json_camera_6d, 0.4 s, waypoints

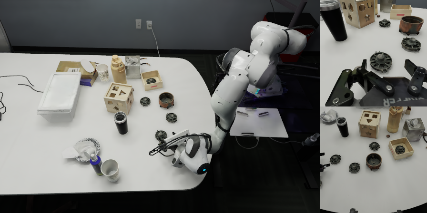R 33 171 1261, -47 -31 83, 86 -37 35, 88. Camera 1140, 0 -64 -77
{"arm": {"position": [0.033, 0.171, 1.261], "rotation": [-0.195, -0.878, -0.438, 0.862, -0.366, 0.350], "gripper": 0.088}}

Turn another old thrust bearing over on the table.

{"arm": {"position": [0.025, 0.175, 1.275], "rotation": [-0.205, -0.850, -0.485, 0.863, -0.391, 0.319], "gripper": 0.088}}
